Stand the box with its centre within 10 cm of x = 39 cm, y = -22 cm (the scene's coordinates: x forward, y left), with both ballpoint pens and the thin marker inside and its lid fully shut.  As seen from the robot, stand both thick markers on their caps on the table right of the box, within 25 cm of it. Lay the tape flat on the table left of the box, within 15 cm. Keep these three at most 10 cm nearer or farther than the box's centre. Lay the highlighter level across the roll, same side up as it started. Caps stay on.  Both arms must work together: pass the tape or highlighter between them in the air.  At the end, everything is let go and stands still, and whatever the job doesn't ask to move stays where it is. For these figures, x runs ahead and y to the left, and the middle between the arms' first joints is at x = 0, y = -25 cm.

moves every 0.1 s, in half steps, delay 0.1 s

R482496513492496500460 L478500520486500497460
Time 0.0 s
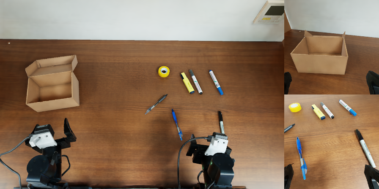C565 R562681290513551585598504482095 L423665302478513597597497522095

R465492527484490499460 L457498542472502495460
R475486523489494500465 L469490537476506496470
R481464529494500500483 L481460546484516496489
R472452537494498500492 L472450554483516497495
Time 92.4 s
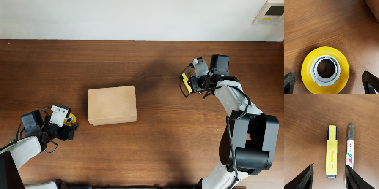C565 R560689356481583552593499536042 L423706313522580556595496468084

R497514506 L467404499511490486500
R497512506 L473424505511492489500
R497512509 L472442506511490483500
R497514511 L470458502508486474500
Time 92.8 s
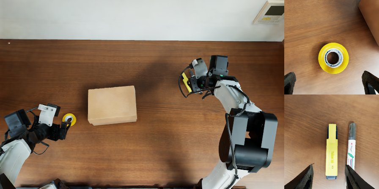C565 R560691356481584551593499536042 L418696311524578558596489475084

R497516511 L460462498507480467500
R496518510 L460462501508478463500
R496518510 L463466498505478460500
R494518511 L465466499504478459500
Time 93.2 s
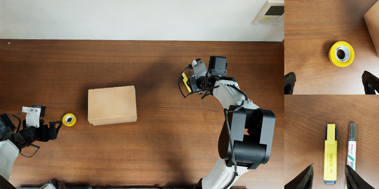C565 R560694358481583552593499536042 L411692308528574561596474489084

R493520510 L463466500505478460500
R493520510503500500500 L460466501505476460500
R493518510 L460466498505476460500
R493520507 L458466498505476460500
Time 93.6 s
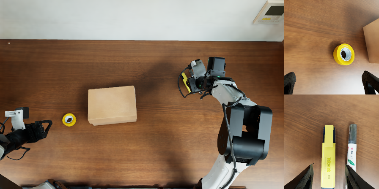C565 R560697360481583553593499536042 L404689306533569564589454504084

R492526503 L458466498507474462500
R492526503 L456466499507474462500
R492526503 L458466498505474460500
R490526504 L455466498504474462500
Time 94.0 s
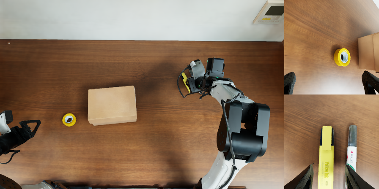C565 R560700361481582553593498536042 L396685304536562569575436518084

R492520503 L470472502505482474500
R492518503 L472474503505484477500
R490514504 L475476500504484476500
R489514506 L469478500504484476500
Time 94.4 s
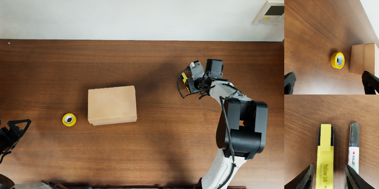C565 R560702361481583553593499536042 L391682303537557573562426527084

R490510504 L479482502505488483500
R489506503 L482484504505490486500
R489504503 L483484503504492487500
R490502504 L482484502503490486500
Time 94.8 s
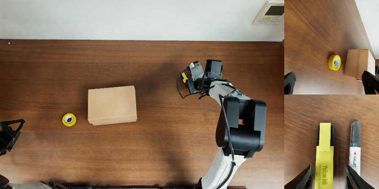C565 R560704362481583553593499536042 L388681302537554576553421531084

R489504503 L480484500503490486500
R489504503 L480484500504490484500
R489504503 L482484502503490486500
R494504500 L487486504504494490500
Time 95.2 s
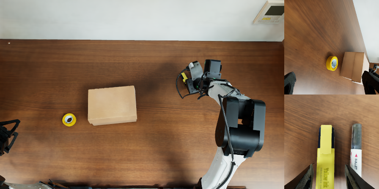C565 R559704362481583553593499536042 L385680301537552577545418534084

R499504499 L492488506504496496500
L494490506
L494492506
L496492504
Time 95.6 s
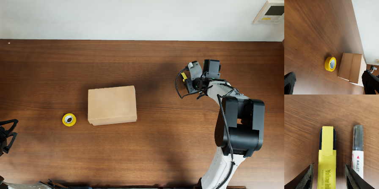C565 R559704362481583553593498535042 L385679301537551578542416535084

L496492504
L496494504
L496494504
R500504497 L497496503
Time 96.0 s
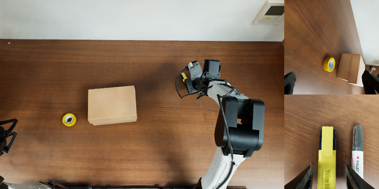C565 R559704363481582553594498535042 L385679301537550579541416534084

hold
hold
hold
R500502497499500501471
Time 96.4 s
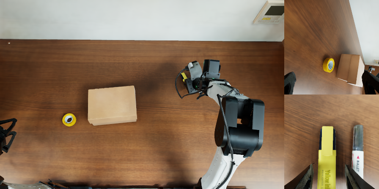C565 R559704363481583553594498535042 L384678301537549579541415534084

R500502497499500501471
R499502499499500501486
R499502499499500501491
R499502499499500501491
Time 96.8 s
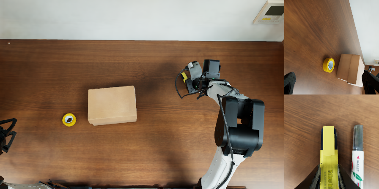C565 R559704362481583553594498535022 L384678301537549579541415534084

R499502499499500501491
R499482499
R497464497
R474426492
R452390486
R419370485511498500490
R401358493520498500490
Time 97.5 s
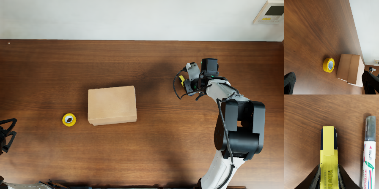C565 R554700357479586546593503536022 L384678301537549579541415534084

R395366484518500501490
R396384472513504501490
R401392467510506501490
R402392469510506501490
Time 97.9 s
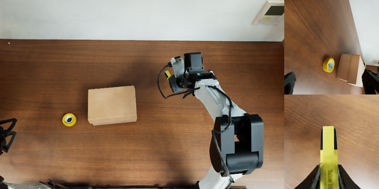C565 R534685353477584548591502541022 L384678301537549579541415534084

R415394478513506501490
R426392490517508503490
R435396492518508504490
R459410499517508503490
